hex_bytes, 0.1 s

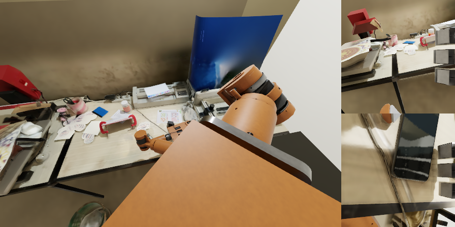R 84 759 438, -8 100 5, -87 -9 48, 90, tips -134 -40 141, -193 -140 126, -172 -173 123, -146 -197 111. L -587 563 -151, -74 38 56, 48 -29 83, 87, tips -133 49 137, -180 148 125, -155 177 124, -127 200 113. Base. Head -52 48. Camera 783, 0 76 65, 100 0 0

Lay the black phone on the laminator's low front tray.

80180080780080080039280080080080080080080080080080080080080080080080080080048F800800800800800800800800800800800800800800800800800
